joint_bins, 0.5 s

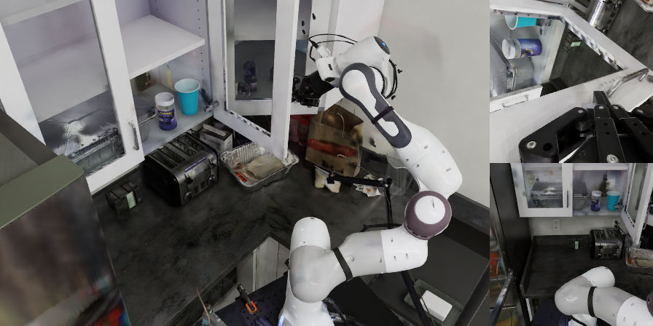R joints 52 -73 -54 -115 -26 103 -133, 427 -224 679, 55 49 -68, -50 -46 -74, 0. Camera -559 563 1519, 63 -40 -66, -53 -85 0

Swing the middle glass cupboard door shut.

112 127 149 88 129 156 160 0
